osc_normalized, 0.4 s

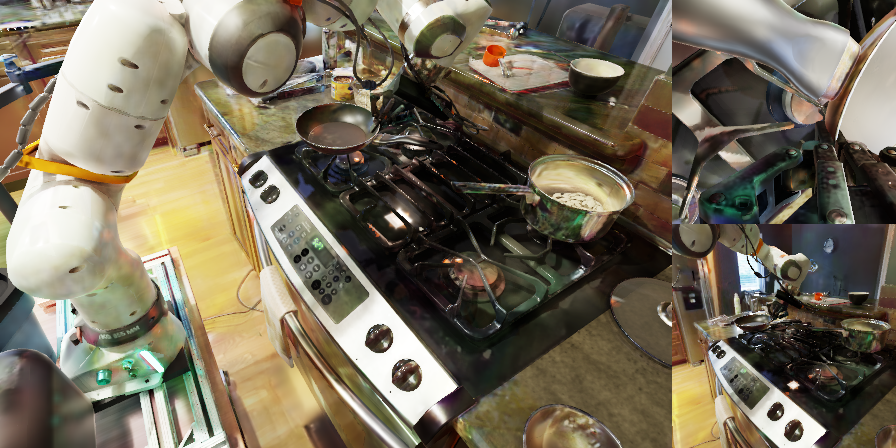R 614 192 327, -35 36 -86, -79 38 48, 4. Camera 128 -516 802, 35 65 -68, 88 -47 0

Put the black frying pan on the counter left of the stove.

[0.003, 0.001, 0.001, 0.000, 0.000, 0.000, 0.99]
